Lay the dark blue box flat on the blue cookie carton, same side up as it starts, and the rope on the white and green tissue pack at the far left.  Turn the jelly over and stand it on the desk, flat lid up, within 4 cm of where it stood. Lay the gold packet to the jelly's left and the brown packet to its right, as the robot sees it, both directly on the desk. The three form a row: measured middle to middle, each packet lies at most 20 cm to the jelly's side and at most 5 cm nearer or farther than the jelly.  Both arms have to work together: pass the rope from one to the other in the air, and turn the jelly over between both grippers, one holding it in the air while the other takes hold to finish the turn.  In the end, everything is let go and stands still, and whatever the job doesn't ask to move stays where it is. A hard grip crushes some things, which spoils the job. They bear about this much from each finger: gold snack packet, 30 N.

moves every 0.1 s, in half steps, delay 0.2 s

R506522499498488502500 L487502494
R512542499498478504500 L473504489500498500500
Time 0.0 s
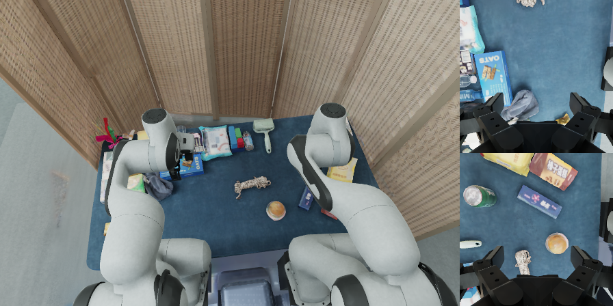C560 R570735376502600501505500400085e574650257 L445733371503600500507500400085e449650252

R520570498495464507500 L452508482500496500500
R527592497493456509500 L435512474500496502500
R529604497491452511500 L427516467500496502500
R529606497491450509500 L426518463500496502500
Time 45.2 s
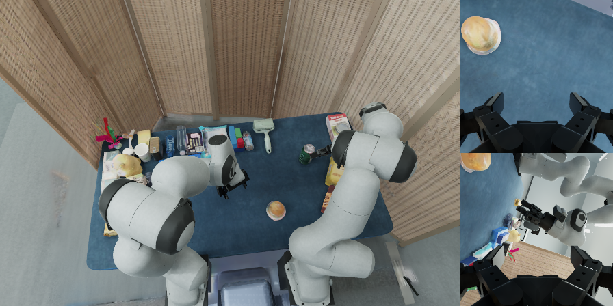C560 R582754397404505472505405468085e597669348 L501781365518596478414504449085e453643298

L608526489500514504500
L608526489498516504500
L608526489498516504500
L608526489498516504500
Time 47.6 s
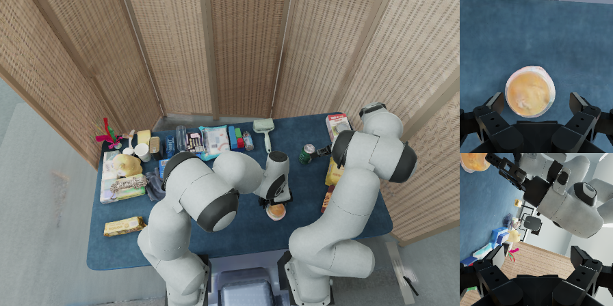C560 R582754397404505472505405468085e597669348 L544798354505597476402501481085e478653316

L519506506
L518508504
L512508501
L506506501
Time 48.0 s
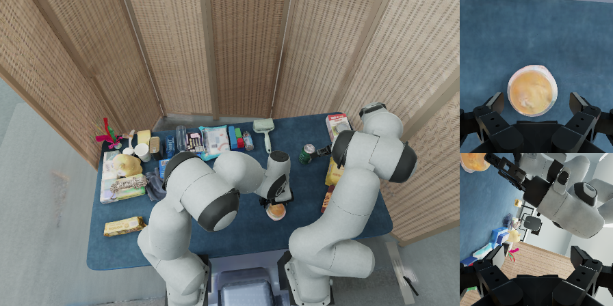C560 R582754397404505472505405468085e597669348 L545798355505597476402501480085e479653317

hold
hold
L496494500
L496494500
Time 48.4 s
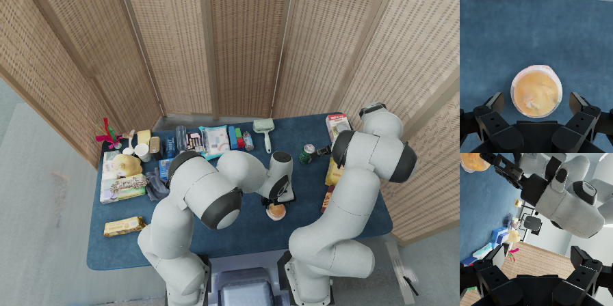C560 R582754397404505472505405468085e597669348 L547799355505597476402500480085e480655318

L496494500
L496494500
L496494500
L496494500
L496494500
L499512494
L501528490
L501542490
L503556492
L505558495
L505554495
L506544497
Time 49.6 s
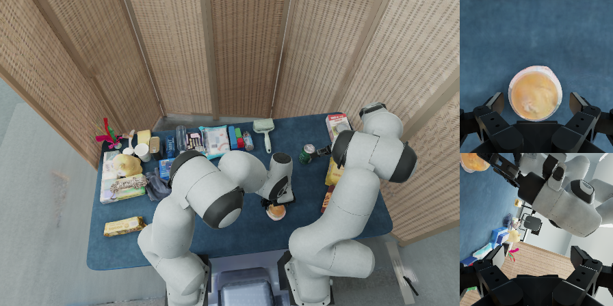C560 R582754397404505472505405468085e597669348 L546802355504597476402499480085e482656319

L508534499
L510524501
L512518501
L512516501
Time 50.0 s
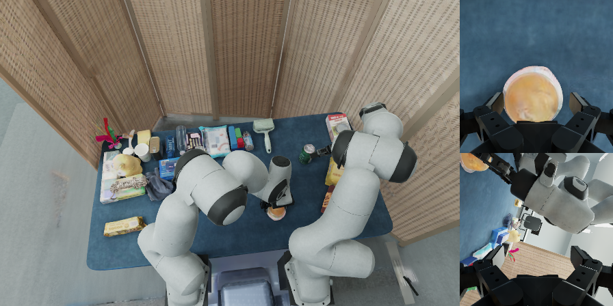C560 R582754397404505472505405468085e597669348 L545807354503597476402498479085e484658321

L512516501
L510516501500502496489
L506512501498502498489
L504508500498502498483
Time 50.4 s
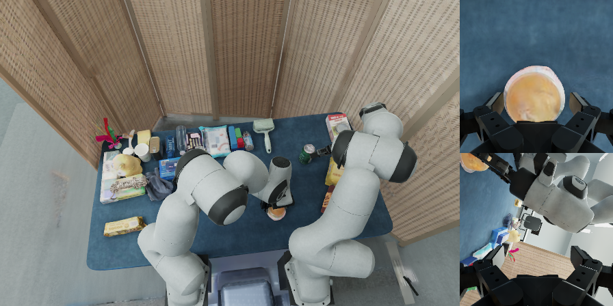C560 R582754397404505472505405468085e597669348 L546807354504597476402499479084e484658322

L502502502498502498492
L502498502498502498460
L500498500498500498460
L498498500498500498460
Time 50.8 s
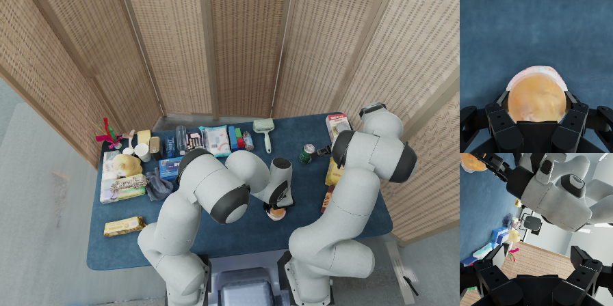C560 R582754397404505472505405468085e597669348 L547809354504597476402499480065e485659323

L498498500500500498460
L498498500500500498460
L498498500500500498460
hold
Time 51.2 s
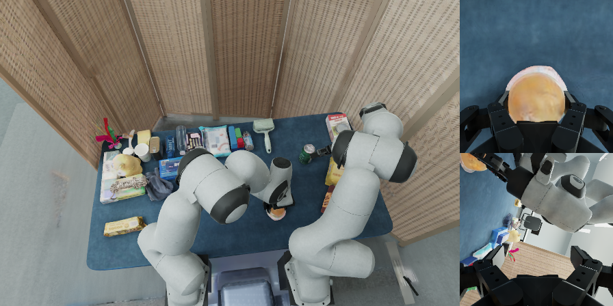C560 R582754397404505472505405468085e597669348 L547809354504597476402499480063e485659323

hold
hold
hold
L498476500
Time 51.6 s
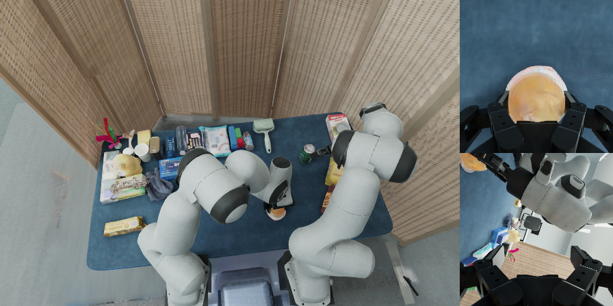C560 R582754397404505472505405468085e597669348 L547809354504597476402499480063e485659323

L498452500
L498424502494498497490
L496396502489496495490
L491382507475494487490
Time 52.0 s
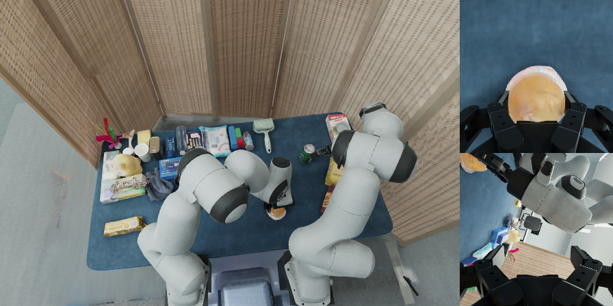C560 R582754397404505472505405468085e597669348 L547808355505597476402500480063e484659322

L488380513466492482490
L486392516458490477490
L486408516455490474490
L488422515453490474490
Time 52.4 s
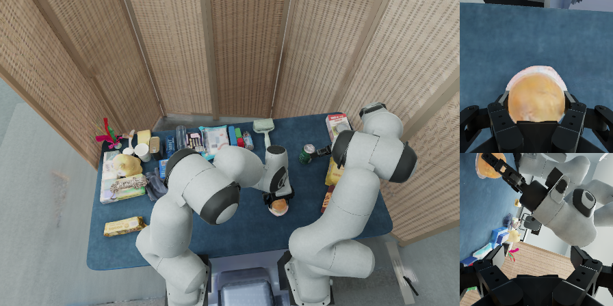C560 R582754397404505472505405468085e597669348 L548795356513593465403505477063e478655321

L493428511453490476490
R489502493 L499434512451490476490
R478506485 L503440512451490476490
R459510473 L504444517449490474490
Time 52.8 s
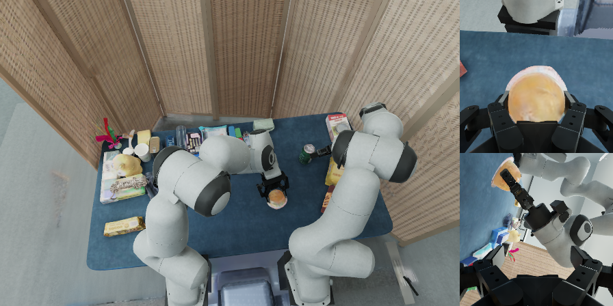C560 R582754397404505472505405468085e596669348 L545785360529579446406513468063e472654324

R446510463 L502448518449490474490
R435510456 L500448520449492474490
R431510453 L500446520449492474490
R431508451 L499444522449492474490
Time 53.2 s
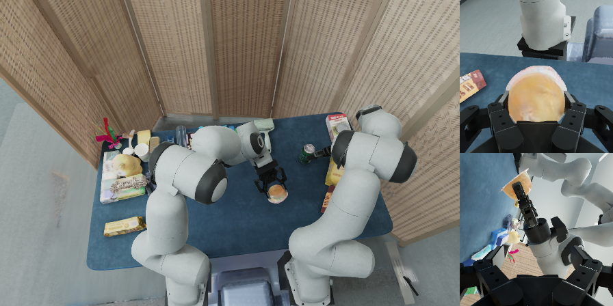C560 R578755394404505471505405468085e595668347 L545777362544560432411518458063e469657332

R435508454 L500446520451494476490
R450504466 L498456514462498483490
R457502471 L499460510466498484490
R463502475 L499460506467500486490
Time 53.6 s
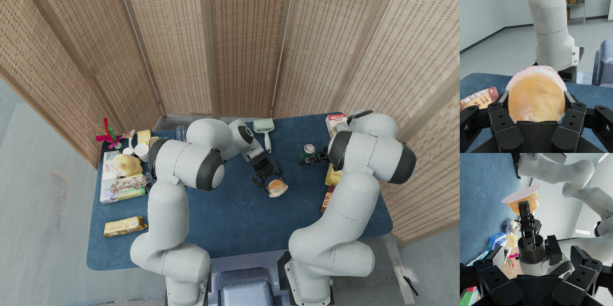C560 R569757388405505471505405468085e592664345 L544771366555536425417520449063e466663340

R466504480 L500458504469500486490
R468504482 L498460504473502489490
R473502487 L496466502479502491490
R475500491 L496468502479502493490
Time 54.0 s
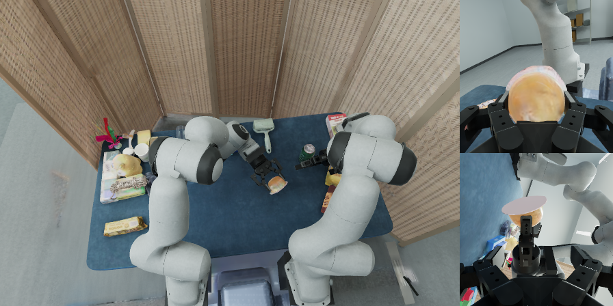C560 R564758384405505470505405468085e590662343 L544768368560522423420520443063e465667345

R477500493 L496466500479502493490
R475500493 L496466500477504493490
R473500493 L494464501477504493490
R475500493 L494468501479504493490
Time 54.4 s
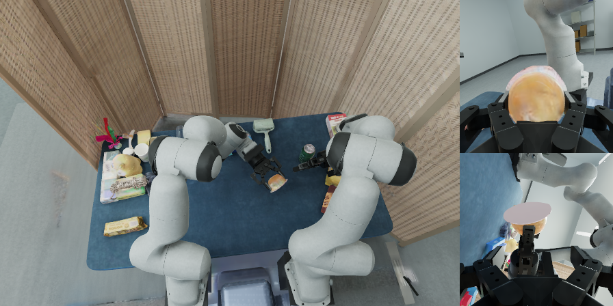C560 R562759382405505470505405468085e589661342 L544766369562514423422519440063e463670348

R480498498 L494472499482504496490
R484498500 L497476496486506498490
R487496505500506502500 L497476494488506501490
R489496505500506502500 L497476494490506501490
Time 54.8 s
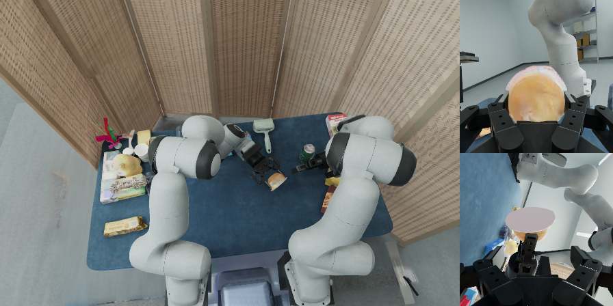C560 R560759381405505469505405468085e589660341 L544765370564507423424519438063e463672350

R489498507500506502500 L495476493490508503490
R489496507500506502500 L497482496492506503490
R489496507500506502500 L496490498494504503490
R491498505 L496498498
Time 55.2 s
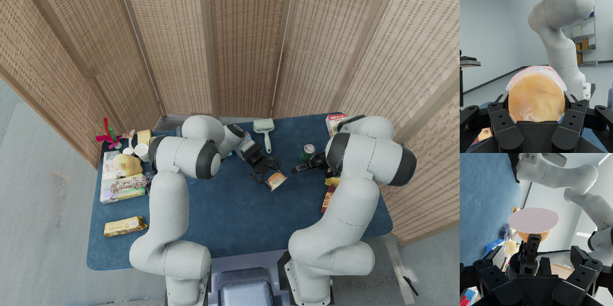C560 R560759381405505469505405468085e589660341 L544763370563504422423518439063e462672350

R498498504 L496502498
L496504498
L496504498
L496502498
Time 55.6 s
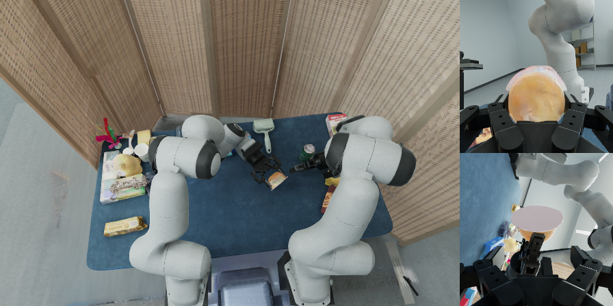C560 R558759381404504471505405468085e588660341 L544761370562503422423516439063e462672350

hold
hold
hold
hold
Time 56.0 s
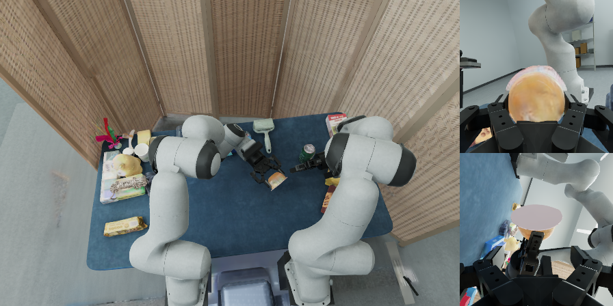C560 R559759381404505472505405468085e588660341 L544762370562503422422516439063e462673351

hold
hold
hold
R480502496
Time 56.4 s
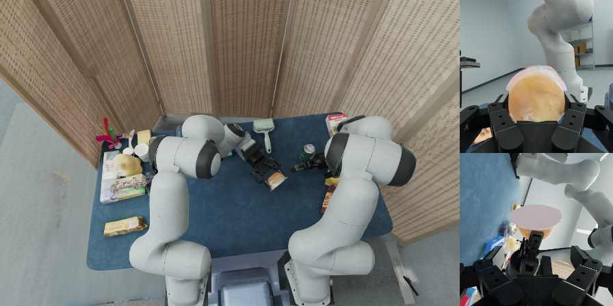C560 R559759381404504472505405468085e588659341 L543762369562503421422516439063e462673351

R461502491
R442504483
R428506475
R444502479
R452502478
R460502477
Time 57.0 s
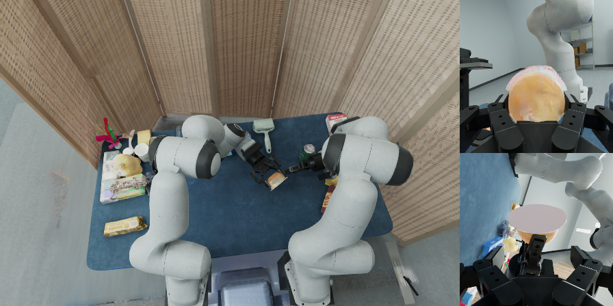C560 R551760379404504472506405469085e585658340 L543762369562503421422516439063e462673351

R474502485
R474502483
R476502483
R476504483
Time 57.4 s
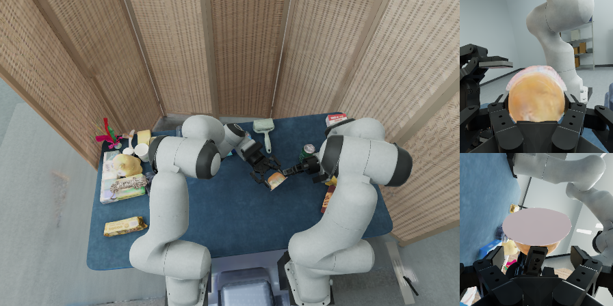C560 R546760376404504472505405469085e583657338 L543762369562503421422516439063e462673351

R478504485
R477504487
R479502487
R481502490
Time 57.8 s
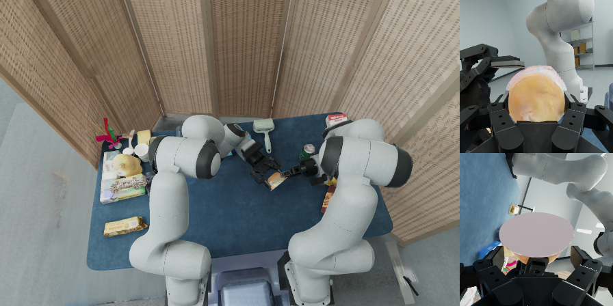C560 R543761374404504472505405469085e583656337 L543762369562503421422516439063e462673351

R483502490
R485502492
R489500495
R490500497
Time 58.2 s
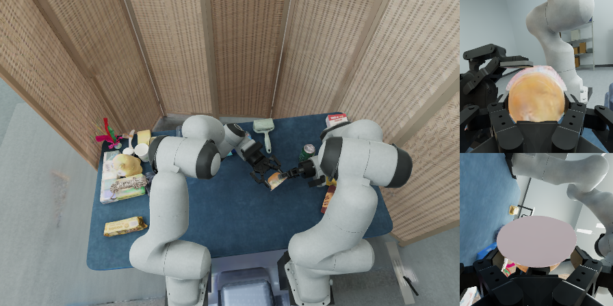C560 R541761372404504472505405469085e582655336 L543762369562503421422516439063e462673351

R494500499
R494500499
R494500501504500498489
R496498502502500498489
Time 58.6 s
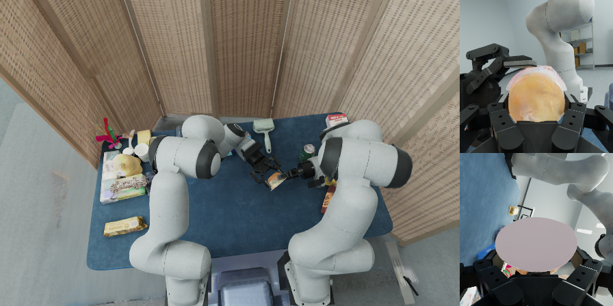C560 R540761372404504472505405469085e582655336 L543762369562503421422516439063e462672351

R498498500502500500482
R500498500502500500492
R502498500500500500460
R504500500500500500460
